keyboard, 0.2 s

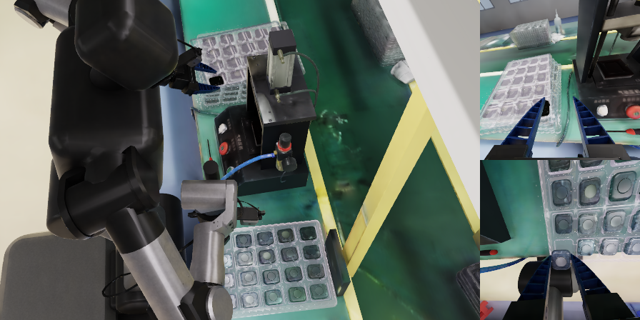R -55 1255 569, 6 99 12, 10 12 -99, 39. L -81 1154 1029, 85 48 21, 18 11 -98, 56. Camera 1313, 0 84 54, 100 0 0

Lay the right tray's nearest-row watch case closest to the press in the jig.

R> d2 r43 w22 i6 e4 j3 x39 L> d4 r6 s34 i3 e4 j3
